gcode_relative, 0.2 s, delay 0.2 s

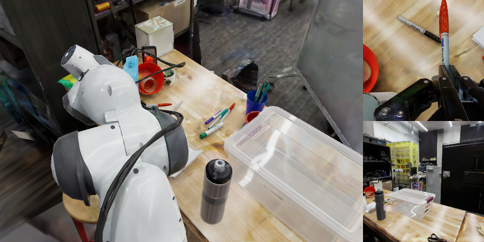R 417 665 105, 57 -15 -81, -59 -75 -28, 9. Camera 2 -9 807, 47 52 -71, 74 -68 0

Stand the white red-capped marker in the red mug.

G91 G1 X24.6 Y-29.8 Z18.7 A7.3 B-4.2 C-12.6 S0.2
